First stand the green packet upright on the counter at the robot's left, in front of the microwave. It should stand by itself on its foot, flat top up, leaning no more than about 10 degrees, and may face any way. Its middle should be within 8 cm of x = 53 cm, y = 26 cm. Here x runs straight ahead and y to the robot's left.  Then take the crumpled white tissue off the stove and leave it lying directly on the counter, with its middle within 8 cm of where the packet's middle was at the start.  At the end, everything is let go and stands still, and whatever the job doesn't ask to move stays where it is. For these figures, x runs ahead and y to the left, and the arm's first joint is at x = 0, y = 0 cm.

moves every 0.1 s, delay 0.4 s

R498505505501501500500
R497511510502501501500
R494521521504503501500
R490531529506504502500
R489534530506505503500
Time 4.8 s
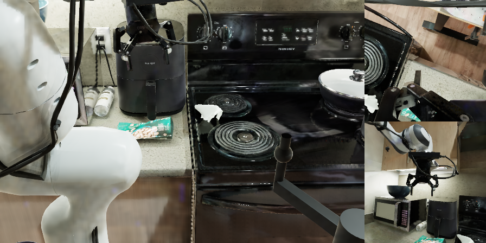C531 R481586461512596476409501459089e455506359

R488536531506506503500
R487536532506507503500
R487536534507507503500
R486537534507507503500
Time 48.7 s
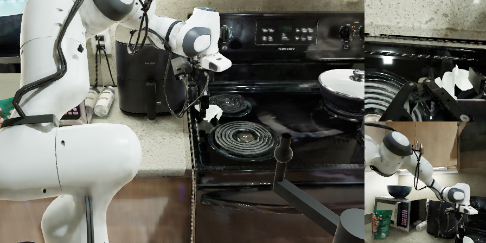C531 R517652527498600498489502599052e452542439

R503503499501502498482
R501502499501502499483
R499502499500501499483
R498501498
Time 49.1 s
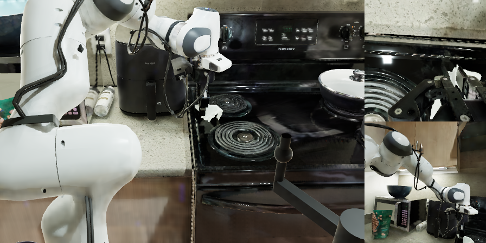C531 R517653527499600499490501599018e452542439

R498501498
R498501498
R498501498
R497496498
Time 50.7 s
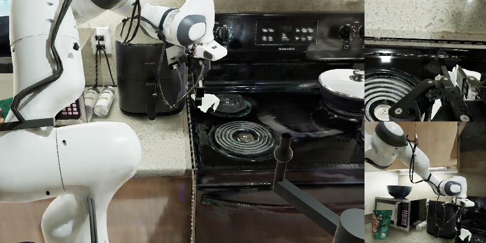C531 R514642526500600502491498600017e449534433

R502491499
R501494501
R501497502
R501500502
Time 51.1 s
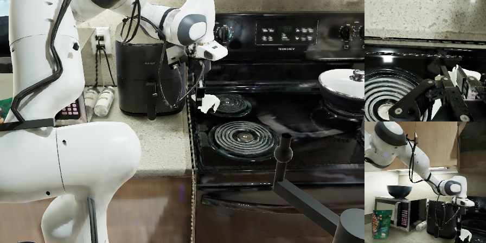C531 R514641524500600500491500600017e449533432

R501501502
R501502502
R501502502
R501502502
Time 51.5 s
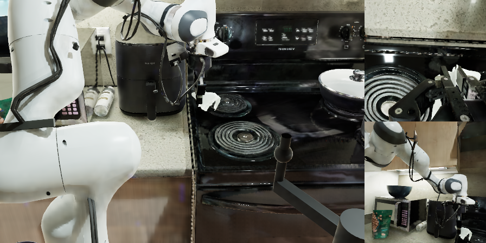C531 R514639523500600500491500600017e449532431

R501502501
R501503501
R501503501
R501502501
R501502501
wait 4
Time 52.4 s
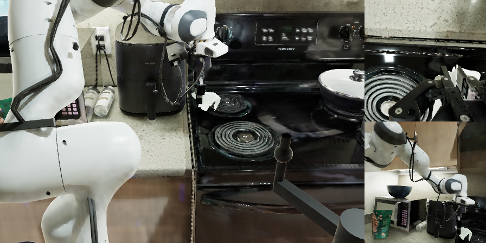C531 R514639524500600499491501600017e449533432

R494499498
R488499495
R474499490
R462499484
R460498481
R457497477
R456497474
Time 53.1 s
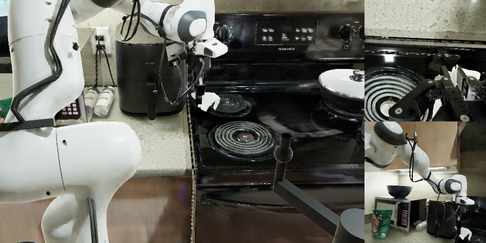C531 R513640524500600499491501600017e448533431

R455497473503500501490
R453502474503500502490
R451506476503500502490
R455508479503500501490
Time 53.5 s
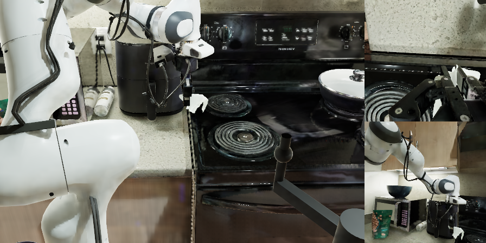C531 R502640522501600497491503600017e444530428

R457514483
R458518487
R459521489
R459524492
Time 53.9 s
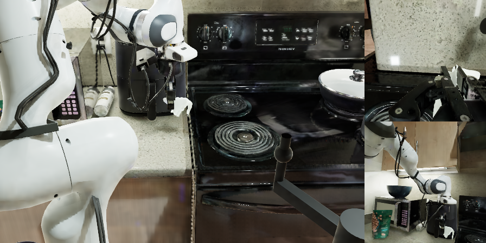C531 R489642517501600497491503600017e440525422

R459526494503501501490
R463525495503501502490
R467530496503501501490
R471535497503501501490
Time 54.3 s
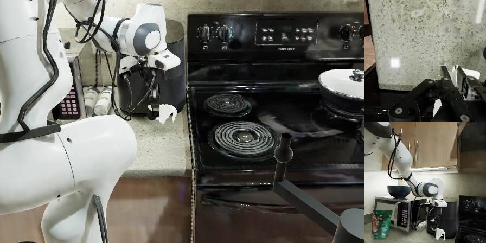C531 R477647515501600497490503599017e436524420

R479535497503502500490
R487534497
R495525498
R500517498
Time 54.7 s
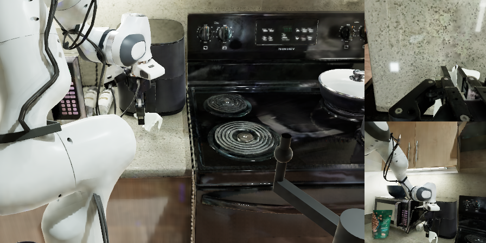C531 R465655514500600498490502599016e433525421

R502509499502501501540
R502504500503501501540
R501501501503500502540
R501501501503500502534
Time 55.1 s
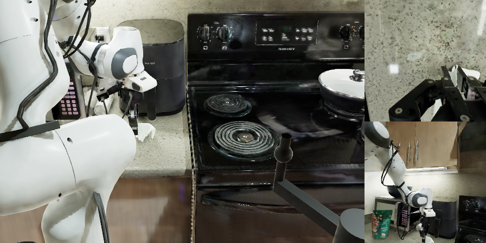C531 R461664513501600498491502600016e429529423

R500501500503500502525
R500501500503500501516
R500501499502499501507
R500500498
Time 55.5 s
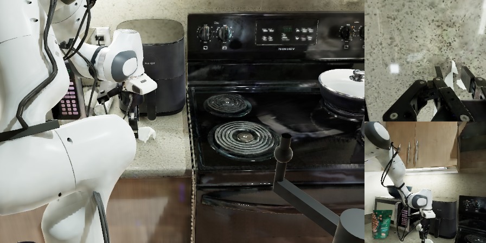C531 R461665513501600498491503600040e429530424

R500500497
R500499497
R499498498
R498498499
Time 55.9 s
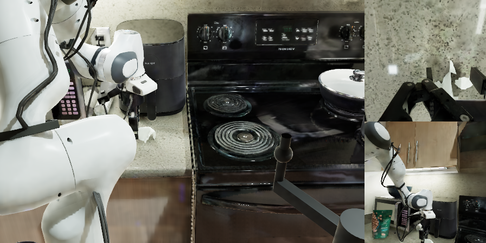C531 R461666514501600499492501600060e429530424

R498497499
R499498499
R499492499
R500487499
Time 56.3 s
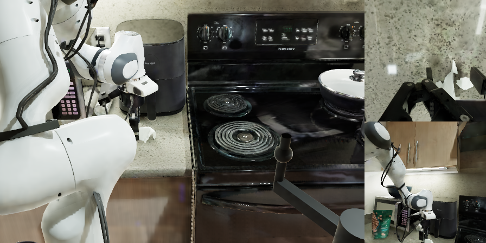C531 R461666513501600500491500600060e429530424

R500469497500500500529
R502454494499500499529
R502439488498501499527
R499429482497502500517
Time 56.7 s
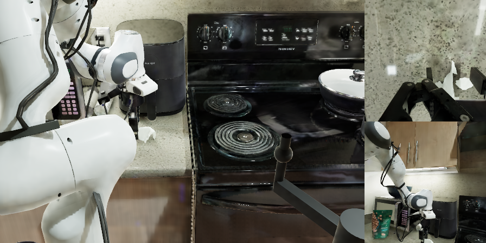C531 R461665514500600500491500600060e430529423

R498438481497502500508
R497450481497502500500
R498471484497502500500
R499487487497503499500
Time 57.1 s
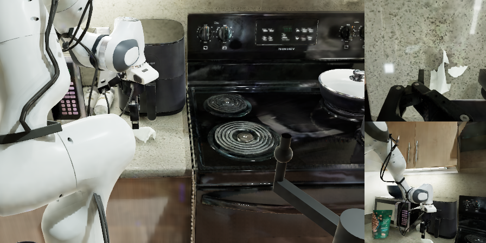C531 R462653515500600502489498599085e433523418

R501496490496503498500
R502500493496503497500
R502499495497502496500
R502498496497502496500
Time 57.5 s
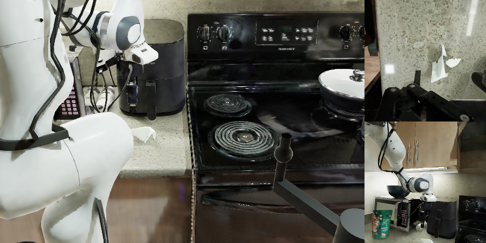C531 R461638512498600503489497599090e438516408

R502498497497502497500
R502499499498502498500
R503499501
R503499503
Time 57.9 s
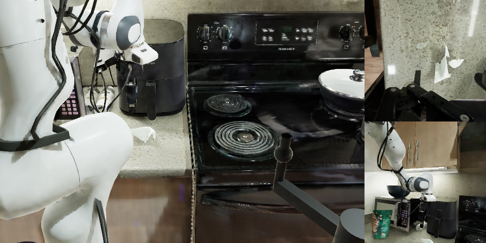C531 R461638510498600502490498599090e439515407

R502499503
R501500503
R500500503
R500501502
